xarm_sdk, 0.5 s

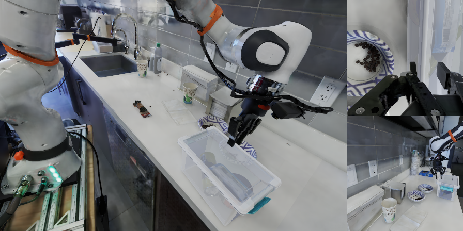R 557 -222 150, -24 -6 -97, -96 -16 25, 36. Camera 188 -511 514, 36 74 -56, 92 -38 9
arm.set_servo_cartesian([557.1, -221.9, 149.8, 165.6, -0.9, -80.3])
arm.set_gripper_position(342)

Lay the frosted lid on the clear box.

arm.set_servo_cartesian([553.4, -221.5, 178.4, 166.4, -0.6, -80.4])
arm.set_gripper_position(341)
